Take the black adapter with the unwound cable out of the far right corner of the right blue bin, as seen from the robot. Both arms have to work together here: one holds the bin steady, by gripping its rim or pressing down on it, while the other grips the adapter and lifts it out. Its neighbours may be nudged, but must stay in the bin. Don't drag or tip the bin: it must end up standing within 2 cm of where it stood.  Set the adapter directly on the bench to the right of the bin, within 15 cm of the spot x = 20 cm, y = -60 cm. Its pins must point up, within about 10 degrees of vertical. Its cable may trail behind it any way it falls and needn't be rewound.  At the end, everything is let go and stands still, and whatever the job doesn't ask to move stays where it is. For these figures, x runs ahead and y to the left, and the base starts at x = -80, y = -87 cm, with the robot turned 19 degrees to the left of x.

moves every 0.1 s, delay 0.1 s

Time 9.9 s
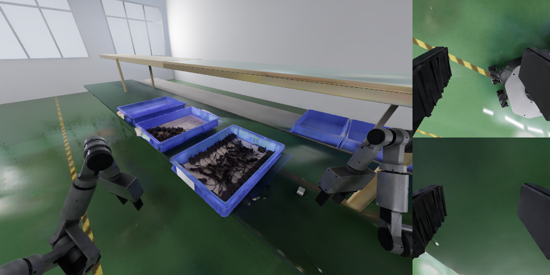C532 R623629334499600500599501513063e630609292 L428633333502600508594501466063e403615294 E500532

B518508511
B518508511
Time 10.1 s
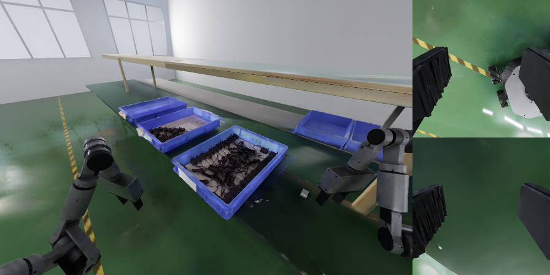C532 R623629334499600500599501513063e630609292 L428633333502600508594501466063e403615294 E500532

B518507511
B518507510
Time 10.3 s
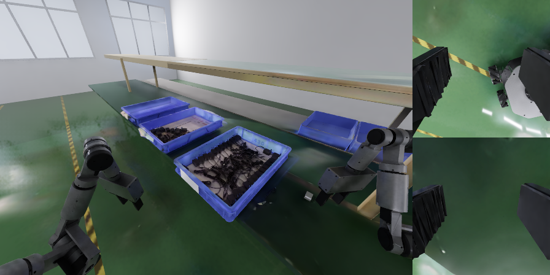C532 R623629334499600500599501513063e631609292 L428633333502600508594501466063e403615294 E500532

B518507510
B518507510
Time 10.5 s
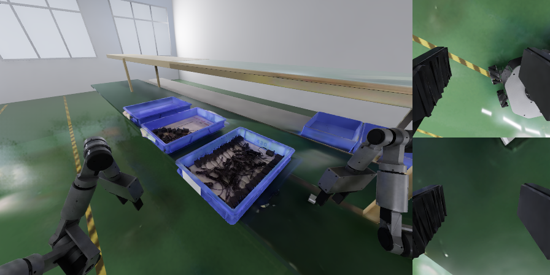C532 R623629334499600500599501513063e630609292 L428633333502600508594501466063e403615294 E500532

B518507510
B518507510
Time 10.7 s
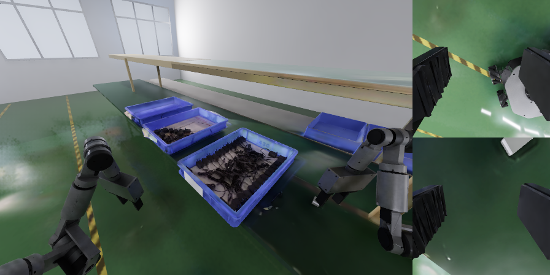C532 R623629334499600500599501513063e630609292 L428633333502600508594501466063e403615294 E500532

B518507510
B518508511
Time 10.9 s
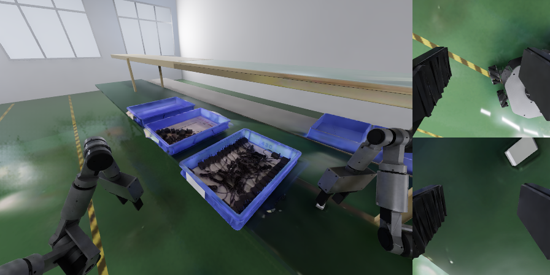C532 R623629334499600500599501513063e630609292 L428633333502600508594501466063e403615294 E500532

B518508511
B518508510
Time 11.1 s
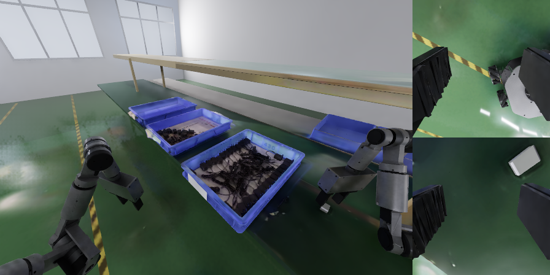C532 R623629334499600500599501513063e631609292 L428633333502600508594501466063e403615294 E500532

B518507510
B518507510
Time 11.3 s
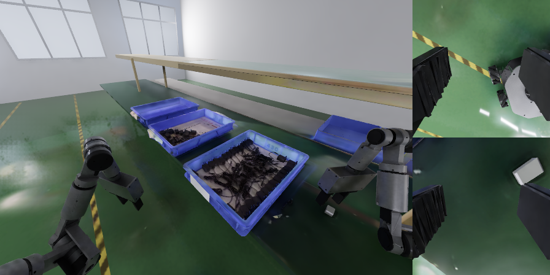C532 R623629334499600500599501513063e631609292 L428633333502600508594501466063e403615294 E500532

B518507510
B518507510
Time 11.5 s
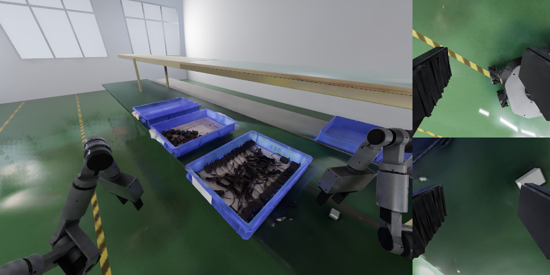C532 R623629334499600500599501513063e630609292 L428633333502600508594501466063e403615294 E500532

B518507511
B518507511
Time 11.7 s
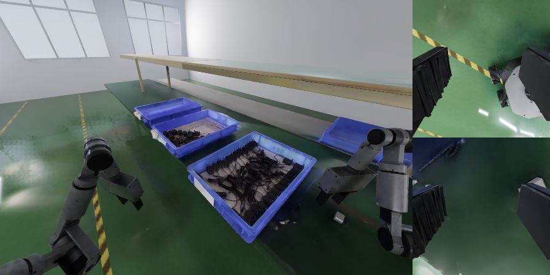C532 R623629334499600500599501513063e630609292 L428633333502600508594501466063e403615294 E500532

B518507511
B518507510
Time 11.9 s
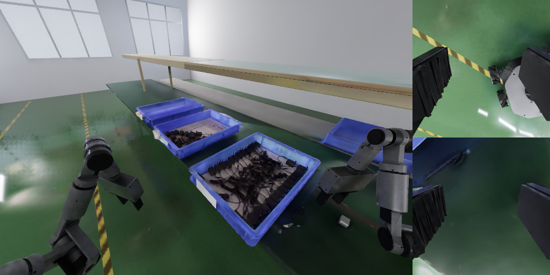C532 R623629334499600500599501513063e630609292 L428633333502600508594501466063e403615294 E500532

B518507510
B518507510
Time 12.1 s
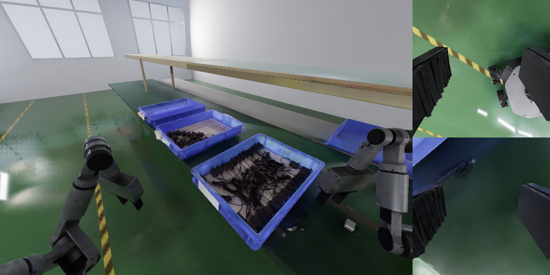C532 R623629334499600500599501513063e630609292 L428633333502600508594501466063e403615294 E500532

B518507510
B518508511
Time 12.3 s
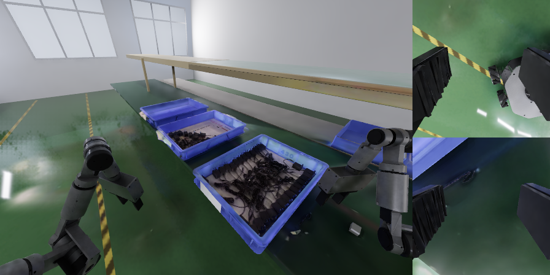C532 R623629334499600500599501513063e630609292 L428633333502600508594501466063e403615294 E500532

B518508510
B518508510
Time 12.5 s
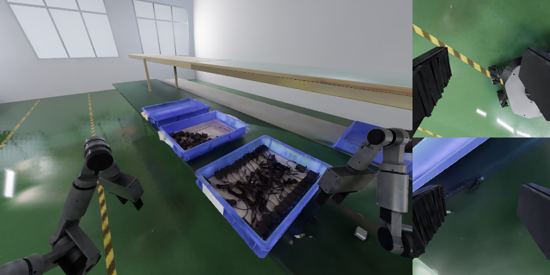C532 R623629334499600500599501513063e631609292 L428633333502600508594501466063e403615294 E500532

B518507511
B518507510
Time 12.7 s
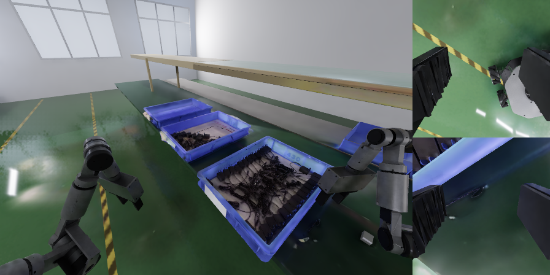C532 R623629334499600500599501513063e630609292 L428633333502600508594501466063e403615294 E500532

B518507510
B518507510
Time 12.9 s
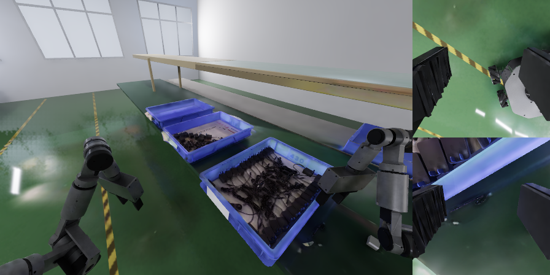C532 R623629334499600500599501513063e630609292 L428633333502600508594501466063e403615294 E500532

B518507510
B518507511
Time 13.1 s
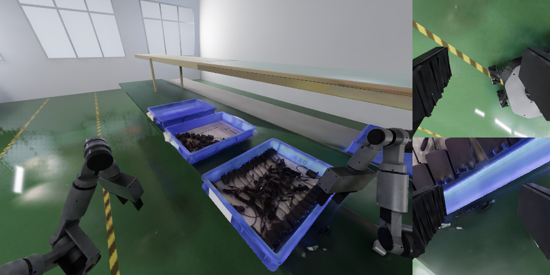C532 R623629334499600500599501513063e630609292 L428633333502600508594501466063e403615294 E500532

B518507511
B518507510
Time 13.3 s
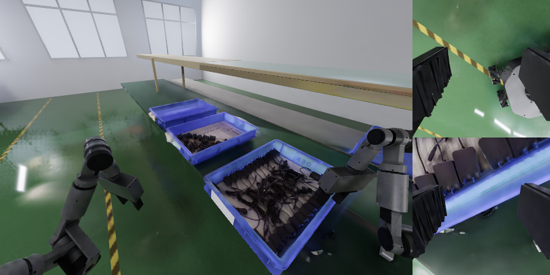C532 R623629334499600500599501513063e631609292 L428633333502600508594501466063e403615294 E500532

B518507510
B518507510
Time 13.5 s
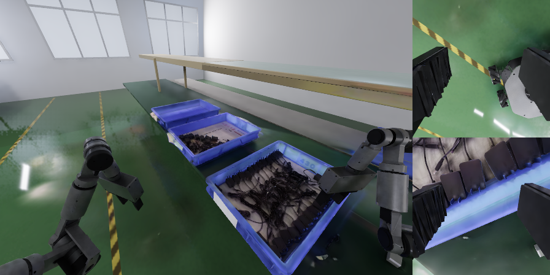C532 R623629334499600500599501513063e630609292 L428633333502600508594501466063e403615294 E500532

B518507510
B518507511
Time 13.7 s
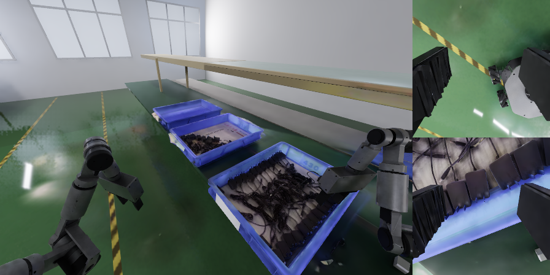C532 R623629334499600500599501513063e630609292 L428633333502600508594501466063e403615294 E500532

B518507511
B518507510
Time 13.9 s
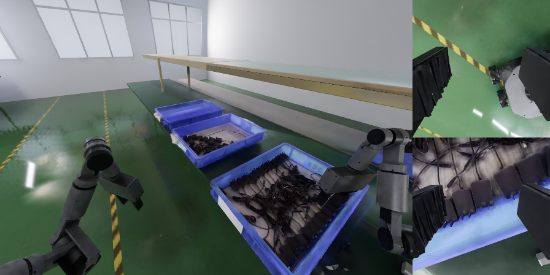C532 R623629334499600500599501513063e631609292 L428633333502600508594501466063e403615294 E500532

B518507510
B518507510
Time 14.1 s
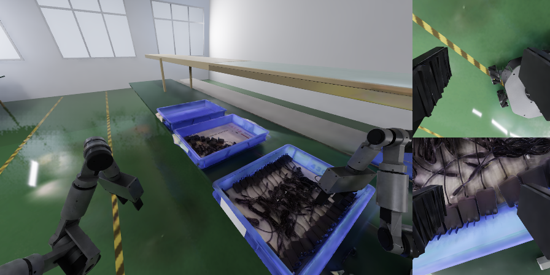C532 R623629334499600500599501513063e630609292 L428633333502600508594501466063e403615294 E500532

B519507510
B514505507
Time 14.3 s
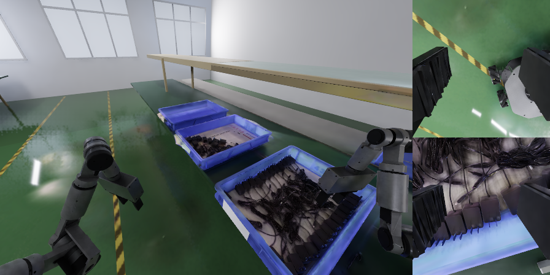C532 R623629334499600500599501513063e631609292 L428633333502600508594501466063e403615294 E500532

B509503504
B505502503
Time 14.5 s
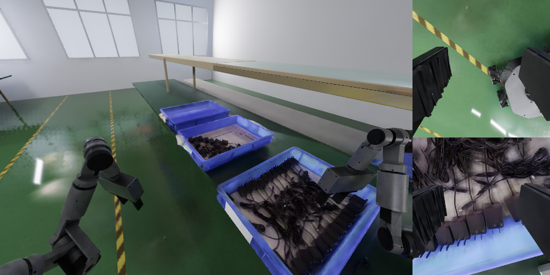C532 R623629334499600500599501513063e631609292 L428633333502600508594501466063e403615294 E500532

hold
hold
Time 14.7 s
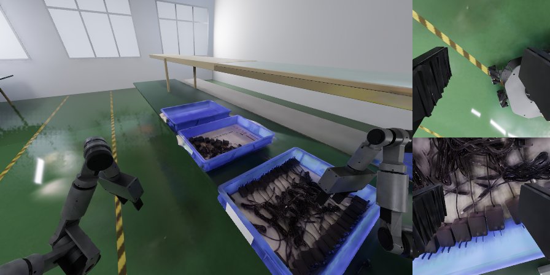C532 R623629334499600500599501513063e631609292 L428633333502600508594501466063e403615294 E500532

hold
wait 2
E280544
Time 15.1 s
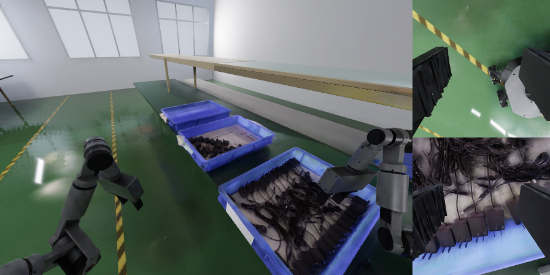C532 R623629334499600500599501513063e630609292 L428633333502600508594501466063e403615294 E495535

E280544
E327516
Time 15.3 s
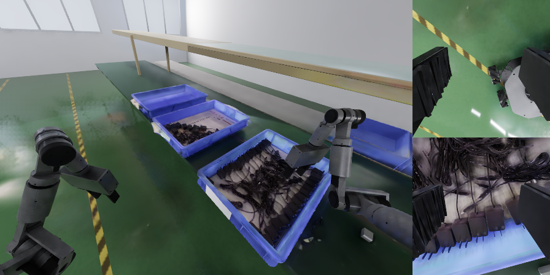C539 R577627372499600500587501549063e600607336 L397631296499600508600501504063e389613252 E477540

E397501
E469500
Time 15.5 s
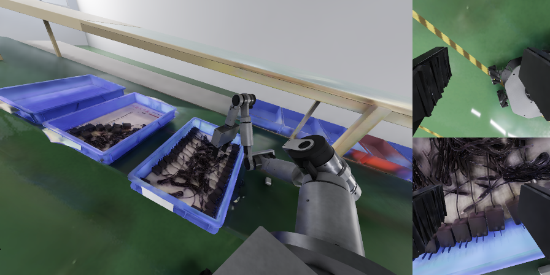C536 R527628389499600500565501576063e561608363 L383631258497600507593501537063e390614213 E459541

hold
hold
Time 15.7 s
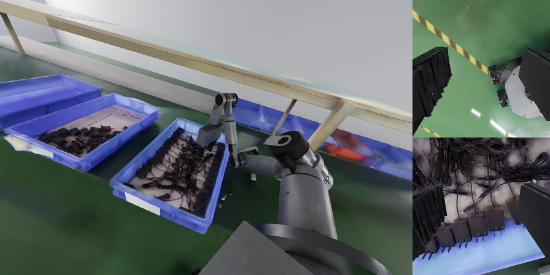C536 R526628390499600500565501576063e560608364 L383631257496600507592501538063e391614212 E456541

hold
R504501506500498500500 L507499511502502500500
R508503512500497500500 L514498522504505500500
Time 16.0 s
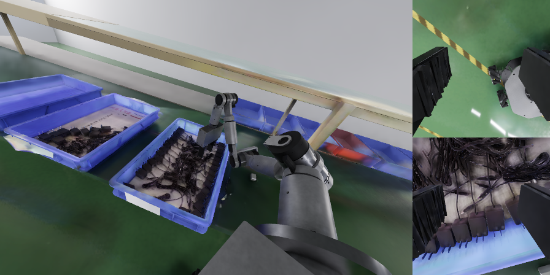C536 R526628390499600500564501577063e561608364 L384631259496600508593500537063e391613213 E456541

R513504518500496500500 L520497532506507500500
R516504521500495500500 L524496540507509500500
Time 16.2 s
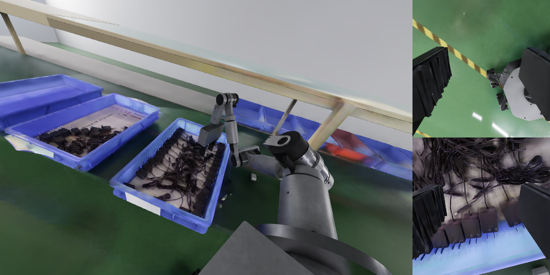C536 R528628393499600500562501579063e563607365 L387631264497599512594499534063e392613214 E456541

R518504523500495499500 L526496542507510500500
R519504525500494499500 L526496542507509500500
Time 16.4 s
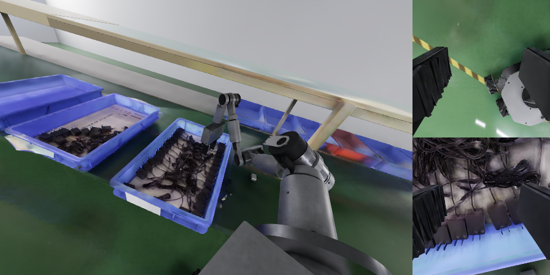C536 R533630399500600500558500582063e568605367 L394630275498598519597497525063e395611218 E456541

R519503526500494500500 L527496542507509501500
R519502526500495500500e522488510 L527496543508510501500
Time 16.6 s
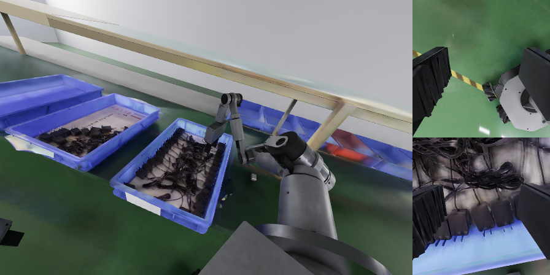C536 R536630405500600500553500585063e572603369 L400629285499597525598496518063e397610221 E456541

R519501526500495500494e521487510 L526496542508510500495e500489512
R520501526500494499494 L526496541507509500495e498487512
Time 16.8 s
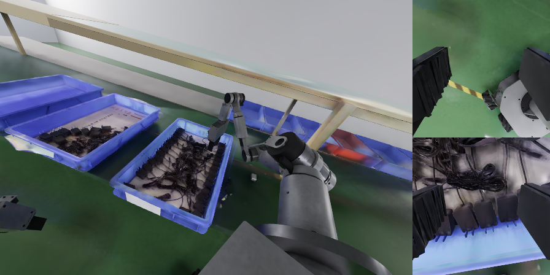C536 R540631411499600500550501587059e576601371 L406628295502595531599495509060e398608224 E456541

R519501525500494499500 L525495542507509501500
R519501525500494500500 L526495543507510501500
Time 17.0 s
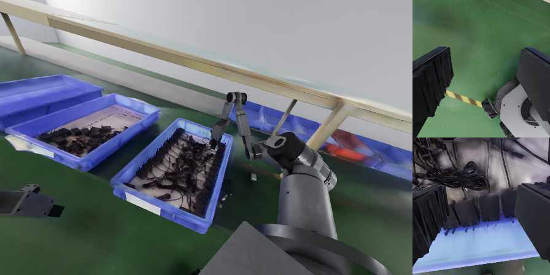C536 R544631417500600500545500589058e579598373 L411627304504593536600495502059e398605227 E456541

R519501526500494500500 L526496542507510501500
R519500526500495500500 L526496542507510501500
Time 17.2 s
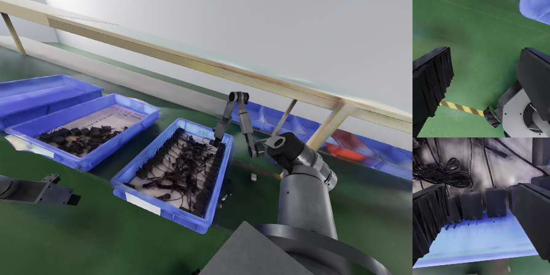C536 R548631423500600500540500591058e582595375 L417626314506591541600496494059e400603230 E456541

R519500525500495500494 L526496542507509500500e500483514
R519501525500494500494 L527495542507509500500e499481514
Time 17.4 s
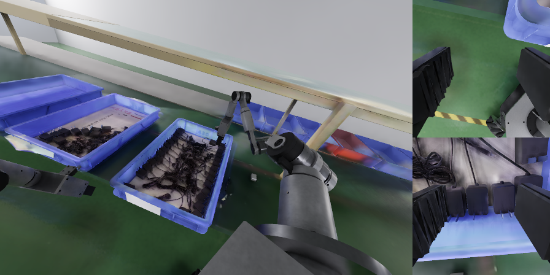C536 R553632428500600500537500593054e584592376 L424625323510588546599496486059e401599233 E456541

R517500523500495500500 L524495540507509501500
R514500520500496500500 L524495539507509501500
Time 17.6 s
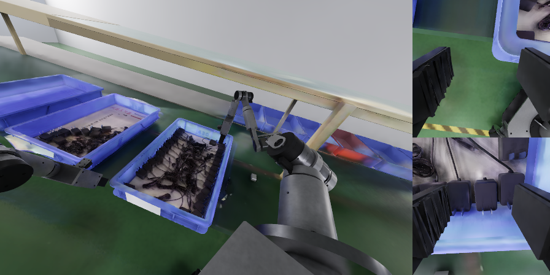C536 R556632434499600500532500595053e585589378 L429624333513586550598497479059e402596236 E456541

R511500516500496500500 L519497530505507501500
R509499512500497500500 L514497522504505500500
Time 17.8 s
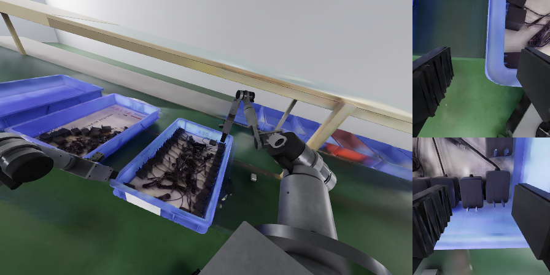C536 R558632436499600500530500595053e586587379 L432624338515584552597499475059e404594238 E456541

R504499506 L507499511502502500500e496491504
L501500502e493494501
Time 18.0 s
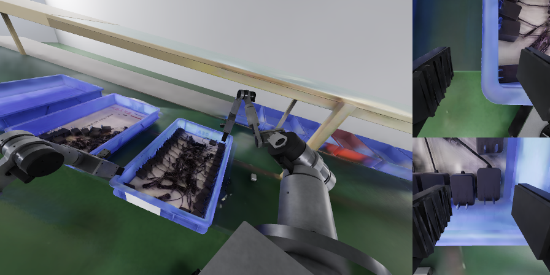C536 R560632439499600500528500596053e586585380 L435624342517583554596499472059e405592240 E456541

hold
hold
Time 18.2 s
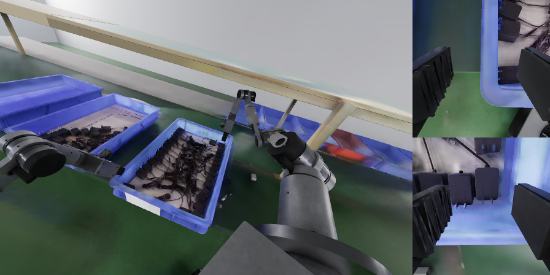C536 R560632439499600500528500596053e586585380 L435624343516583553596499472059e404591240 E456541

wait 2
R507504502500499500495 L503511505500501500495
R513508503500499500495 L505522510501501500495
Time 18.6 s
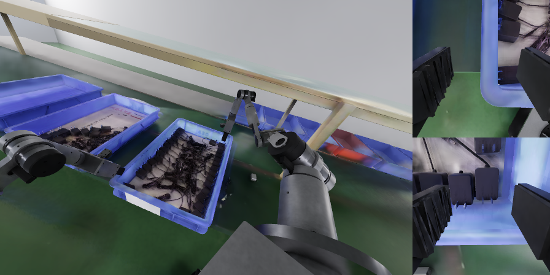C536 R560633439499600500527500596050e587585380 L435625344517582554596500471056e405591240 E456541

R509514501500499499491 L505525508500500500492
R503519500500500499495 L504525507499500500495e500499500
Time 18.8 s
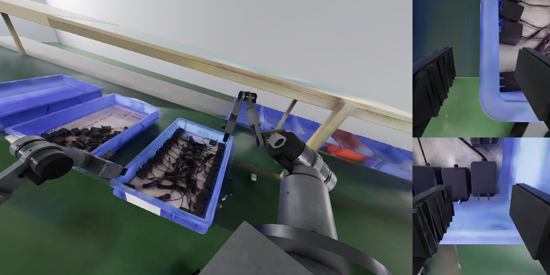C535 R563635440500600501527499596044e588586379 L436631346517582554596500471050e406591240 E456541

R501518499499500500491 L502523505500500500491e497499499
R501516499499500500495 L499522502500500501495
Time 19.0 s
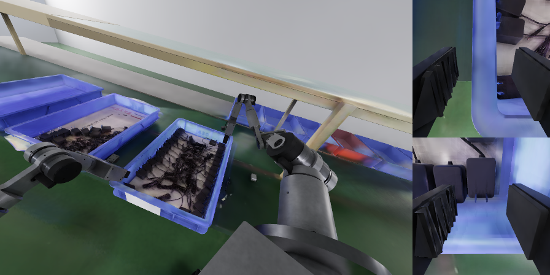C535 R563639440500600500527500596038e588587378 L437635347517582554596500471044e406592240 E456541

R500509500500500500491 L500513501500500500491
R500502499500500500495 L500503500500500500495
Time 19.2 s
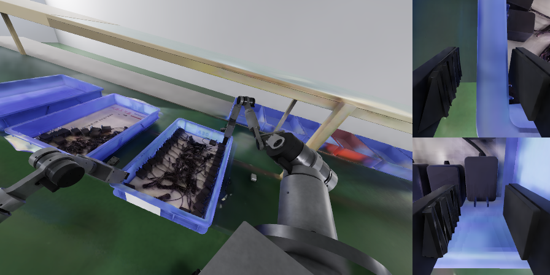C535 R563641440500600500527500596032e588588378 L437639347517583554596499471038e406592240 E456541

R500500500500500500495 L500500500500500500491
R500500500500500500495 L500500500500500500495
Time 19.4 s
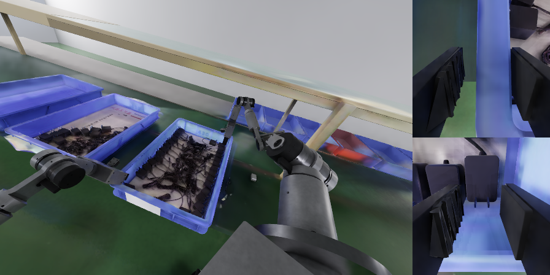C535 R563641440500600500527500596029e588588378 L437640347517583554596500471032e406592239 E456541

L500500500500500500491
L500500500500500500495
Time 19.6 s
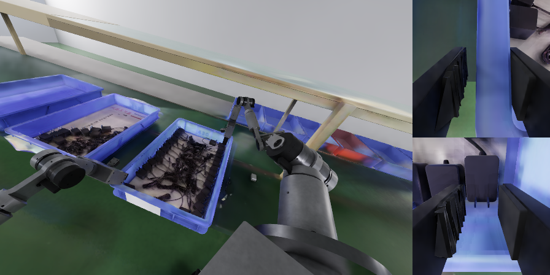C535 R563641440500600500527500596028e588588378 L437640347517583554596499471027e406593239 E456541

L500500500500500500491
L500500500500500500495
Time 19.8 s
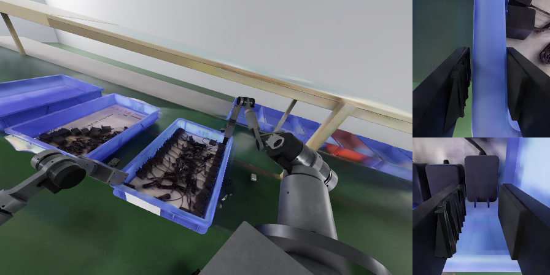C535 R563641440500600500527500596028e588588378 L438639347517583554596499471022e406593239 E456541

L500499500500500501491
L500499500500500501495
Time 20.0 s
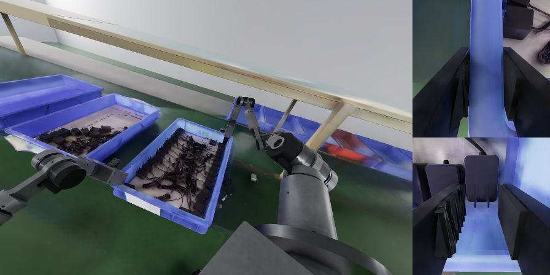C535 R563641440500600500527500596028e588588378 L438639347517583554596499471022e406593239 E456541

L500500500500501500491
L500500500500501500495
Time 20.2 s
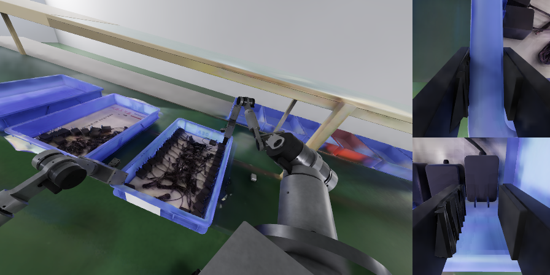C535 R563641440500600500527500596028e588588378 L438639347517583554596499471022e406592239 E456541

R500505500 L500500500500501501495
R499510500 L500499500500500500495
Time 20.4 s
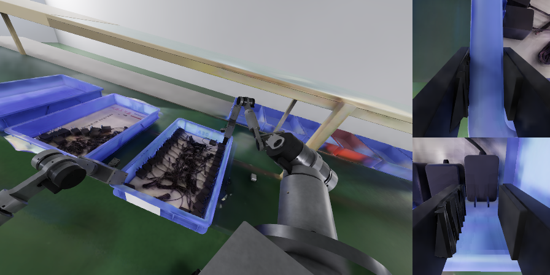C535 R563642440500600500527500596028e588588378 L438639347517583554596499471022e406592239 E456541

R499511500500501500500 L500500500500500500505
R500511500
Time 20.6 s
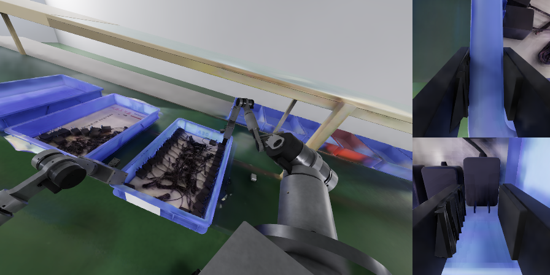C535 R563645440500600500527500596028e588589377 L438639347517583554596499471022e406592240 E456541

R500506499500501501494
R500502499500501501494
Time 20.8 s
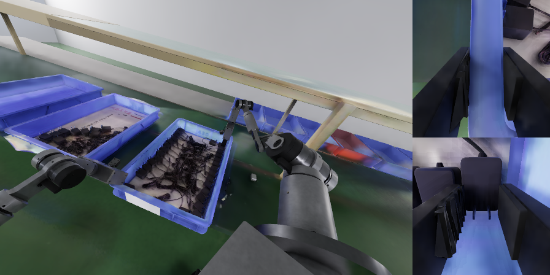C535 R563646440500600500528500596025e588590377 L438639347517583554596499471022e406592240 E456541

R500500500500500500489
R500499500500500500489
